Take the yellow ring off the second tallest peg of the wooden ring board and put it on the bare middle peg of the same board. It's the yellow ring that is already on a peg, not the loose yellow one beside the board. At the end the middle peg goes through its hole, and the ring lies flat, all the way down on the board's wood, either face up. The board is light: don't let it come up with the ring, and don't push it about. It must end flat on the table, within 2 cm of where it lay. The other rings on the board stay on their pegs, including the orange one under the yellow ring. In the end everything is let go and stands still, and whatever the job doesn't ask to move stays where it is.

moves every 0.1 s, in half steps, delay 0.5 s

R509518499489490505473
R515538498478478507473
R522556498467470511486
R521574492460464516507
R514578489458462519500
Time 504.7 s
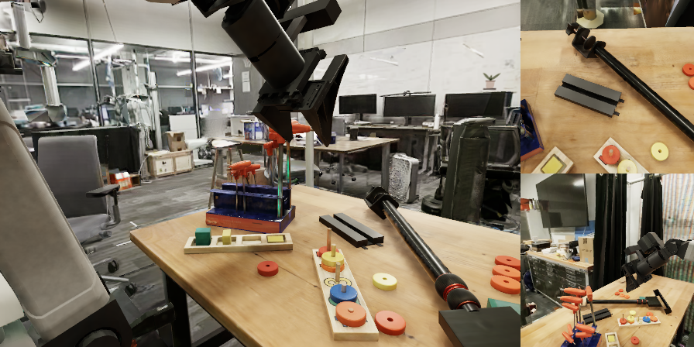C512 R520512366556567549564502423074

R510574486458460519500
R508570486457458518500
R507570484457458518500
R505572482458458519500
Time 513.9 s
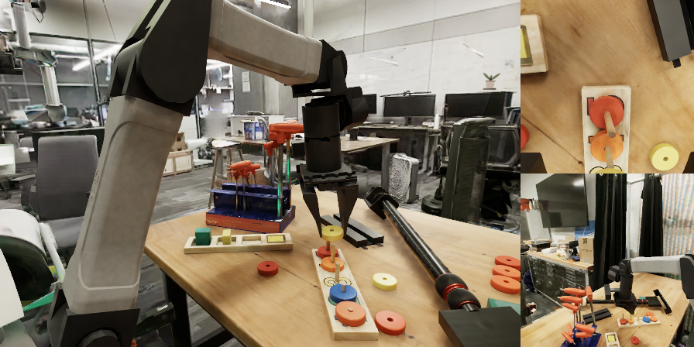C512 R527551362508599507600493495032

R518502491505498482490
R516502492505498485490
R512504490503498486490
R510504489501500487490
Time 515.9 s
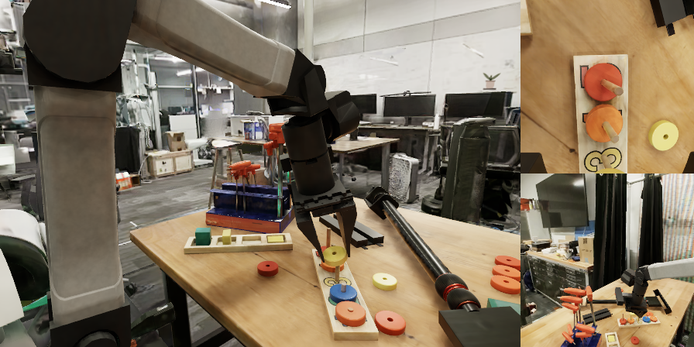C512 R528555353523596513597477493032

R498522501497500507490
R498528501496500509490
R498526501496500509490
R497528502495500510490
R497530502495498510490
R495526503496498509490
R500500500500500500490
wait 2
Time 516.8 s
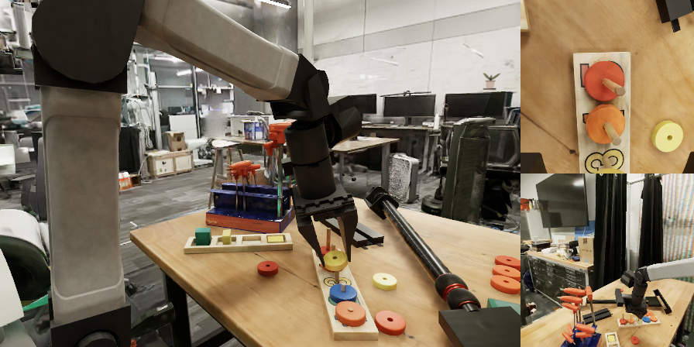C512 R528557353521597511598479493032

hold
R503502505502500499490
R508502509503500498490
R511502514507500496490
R512502516507498496490
R510506512505498497490
R503510508
R494514501494500513490
R489514497487500525490
R489512497487500525490
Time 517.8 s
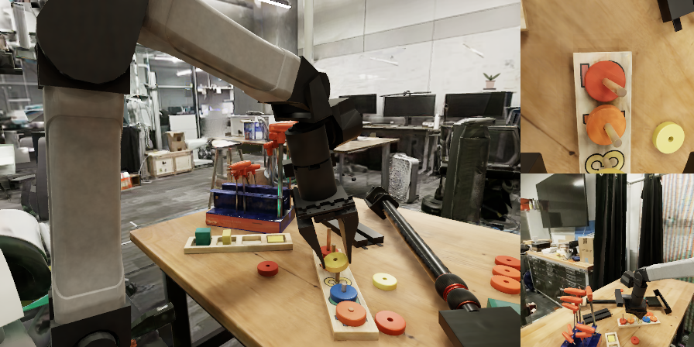C512 R528557353522597512597479493032

R489512497482500532490
R486512497480500539490
R489518497482500535490
R486520497488500526490
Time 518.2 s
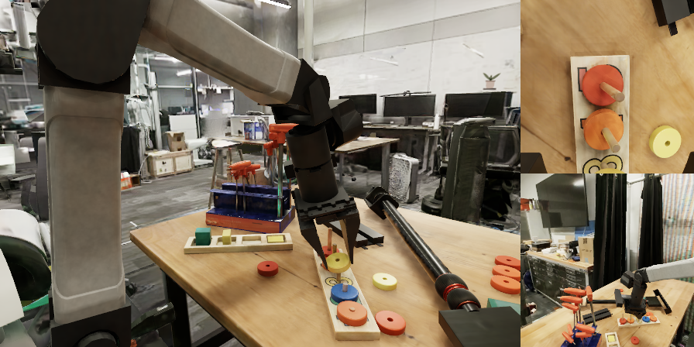C512 R529558354522597512597479494032

R482516495493500519490
R485514498495500515490
R492518503497500514490
R493518504497500511490
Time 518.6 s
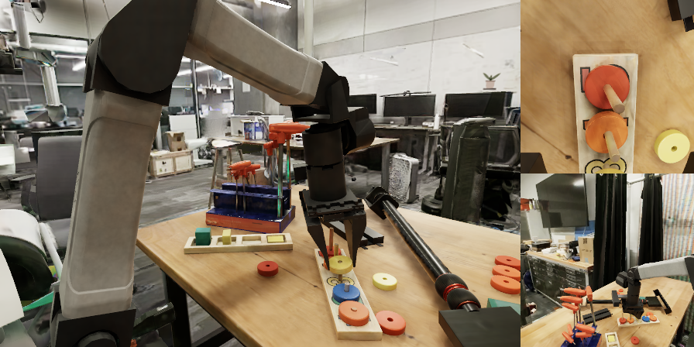C512 R531560354508600502600492494032

R493520504499500513490
R494520506497500511490
R494520506497500511490
R496520505497500511490
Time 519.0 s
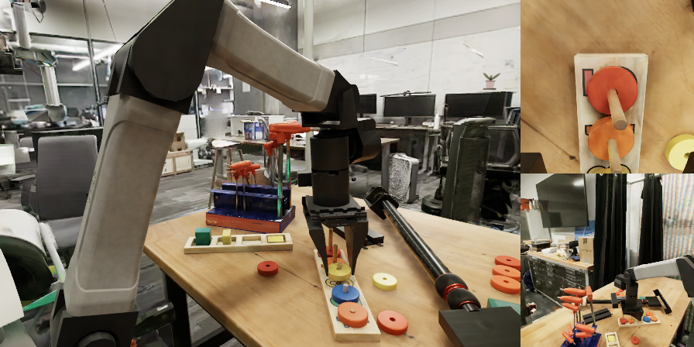C512 R529562353503600499600497495032

R496524505497500514490
R494526506497500514490
R494532506497500514490
R494538506497500514490
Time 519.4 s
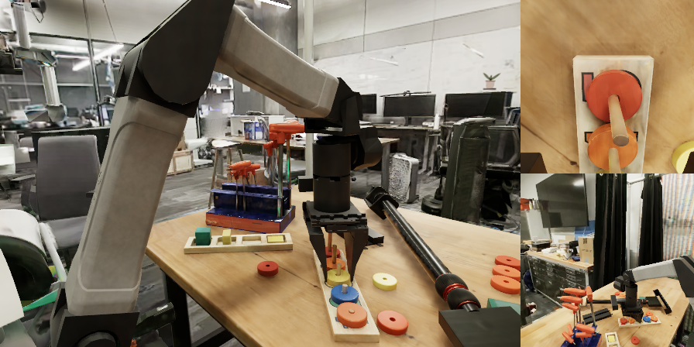C512 R529564353501600497600499495032

R494540506497500514490
R500500500500500500490
hold
hold
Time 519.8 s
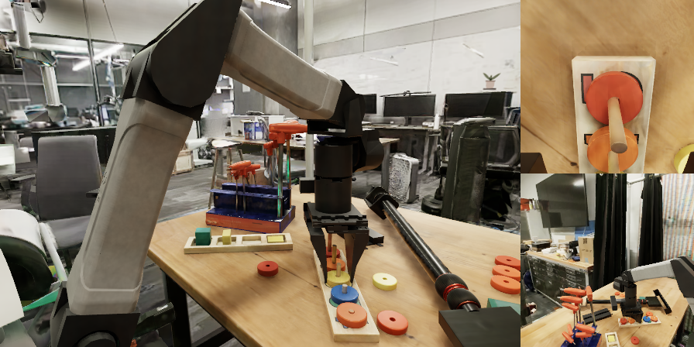C512 R529565353498600496600501495032

hold
hold
R499502503501500502516
R499502503501500502516
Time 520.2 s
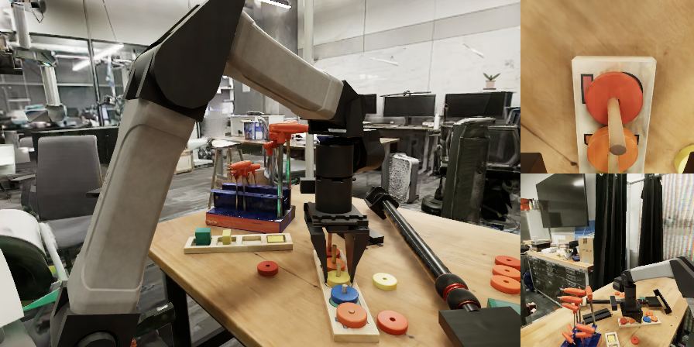C512 R529565353498600496600502495032

R498502501501500502516
hold
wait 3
R501484502502500496500
R504470502505500492500
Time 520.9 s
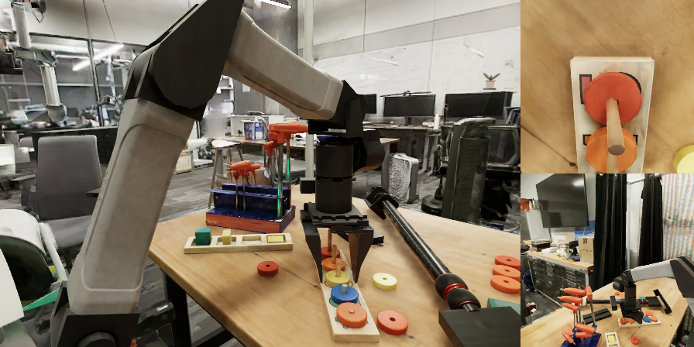C512 R529565353498600496600501495048

R504444502508500483500
R505418504513500475500
R504404502515500472500
R501408502514500473500
R498442501508500483500
R498472501502500492500
R499490498
R500494500
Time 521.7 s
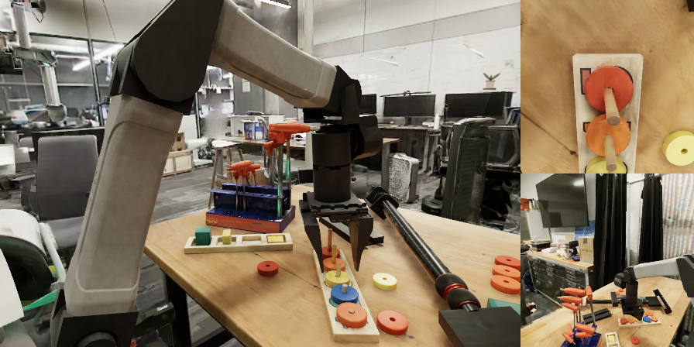C512 R529556353507600502600493494048

R499494498
R498494501
R499494498
R500494500
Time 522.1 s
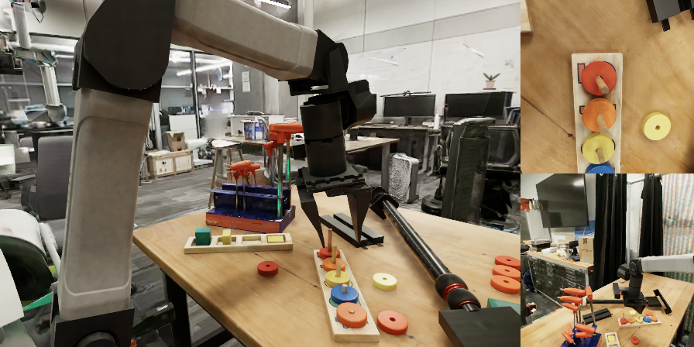C512 R530549353513599507599487494048

R498494501
R499494503
R502494503
R502494503
R503496501
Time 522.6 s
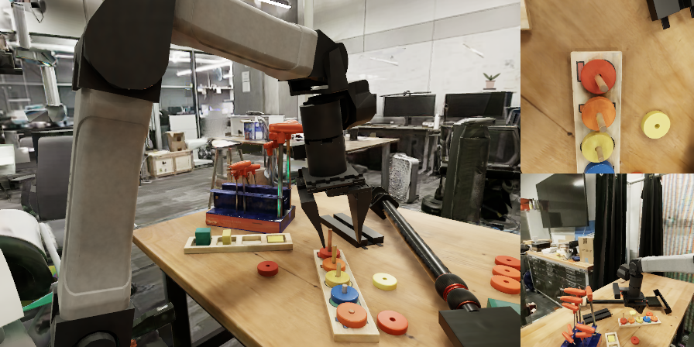C512 R530549353514599505599487494048

hold
hold
hold
hold
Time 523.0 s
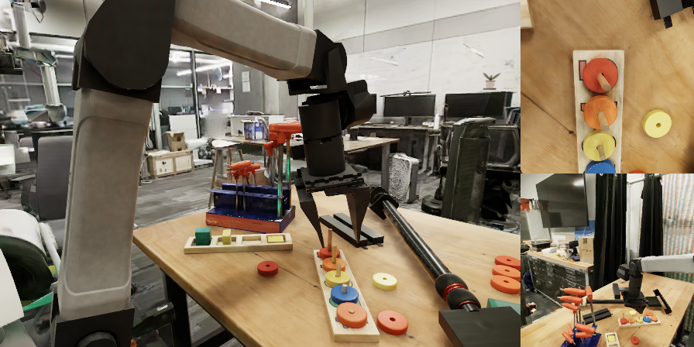C512 R529549353514599505599486495048

hold
hold
hold
hold
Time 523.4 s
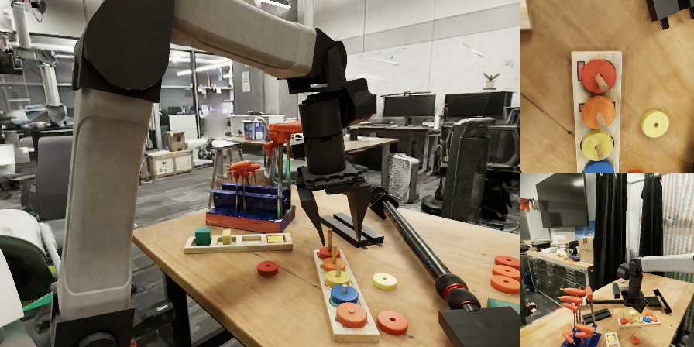C512 R530548353514599505599486495048

hold
hold
hold
hold
